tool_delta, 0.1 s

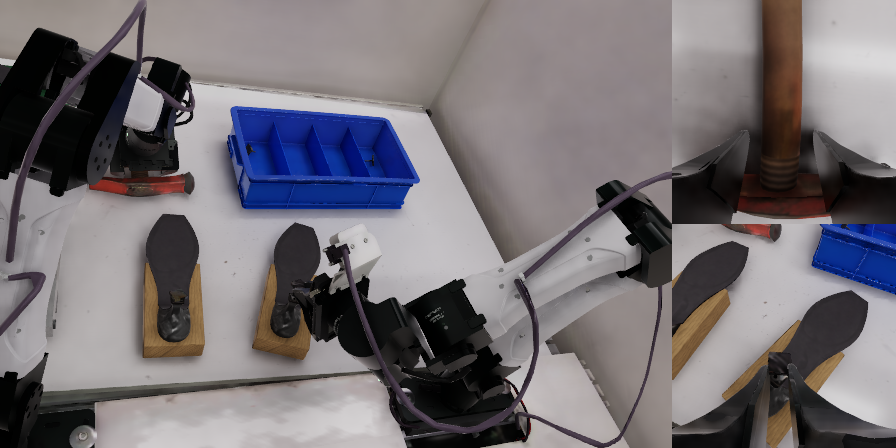R 141 589 451, -56 26 79, 79 -13 60, 15. L -139 696 720, -22 80 57, 94 0 35, 51. Camera 715, 22 69 69, 95 -30 0

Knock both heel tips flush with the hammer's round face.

R490500501500500500485 L500500500500500500501
